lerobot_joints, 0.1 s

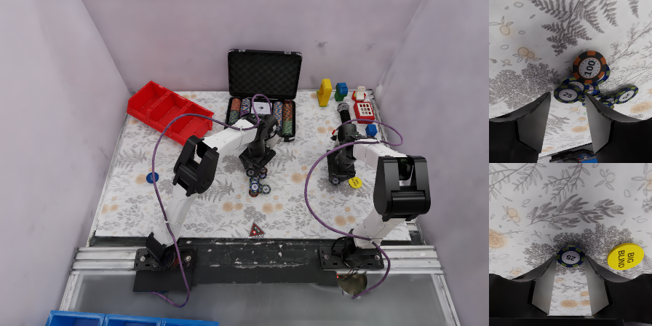R joints 1 96 55 -36 0 0, 291 -304 22, 23 0 -97, 0 -100 0, 38. L joints -41 134 113 -63 3 1, 328 11 28, 3 -9 -100, -67 -74 4, 48. Camera -184 24 935, 51 2 -86, 0 -100 -2
{"right_j1.pos": 0.6, "right_j2.pos": 96.2, "right_j3.pos": 54.5, "right_j4.pos": -35.9, "right_j5.pos": 0.0, "right_j6.pos": 0.4, "right_grip.pos": 41, "left_j1.pos": -41.2, "left_j2.pos": 134.4, "left_j3.pos": 112.6, "left_j4.pos": -63.4, "left_j5.pos": 2.6, "left_j6.pos": 0.9, "left_grip.pos": 53}

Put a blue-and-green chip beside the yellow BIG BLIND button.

{"right_j1.pos": 0.5, "right_j2.pos": 97.1, "right_j3.pos": 53.9, "right_j4.pos": -35.6, "right_j5.pos": -0.4, "right_j6.pos": 0.4, "right_grip.pos": 30, "left_j1.pos": -41.0, "left_j2.pos": 134.3, "left_j3.pos": 111.8, "left_j4.pos": -63.0, "left_j5.pos": 2.5, "left_j6.pos": 0.5, "left_grip.pos": 52}
